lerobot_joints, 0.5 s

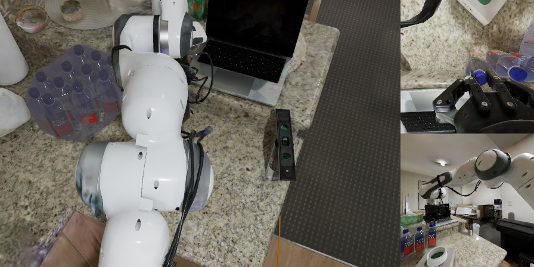R joints 4 33 11 -77 -6 110 24, 703 158 173, 1 0 -100, 11 99 0, 30. Camera -10 -130 1034, 54 16 -83, 29 -96 0
{"j1.pos": 4.2, "j2.pos": 32.8, "j3.pos": 11.5, "j4.pos": -77.2, "j5.pos": -6.4, "j6.pos": 110.4, "j7.pos": 23.6, "grip.pos": 35}

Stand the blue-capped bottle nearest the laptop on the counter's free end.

{"j1.pos": -0.9, "j2.pos": 26.9, "j3.pos": 11.7, "j4.pos": -81.6, "j5.pos": -5.2, "j6.pos": 108.4, "j7.pos": 18.6, "grip.pos": 0}
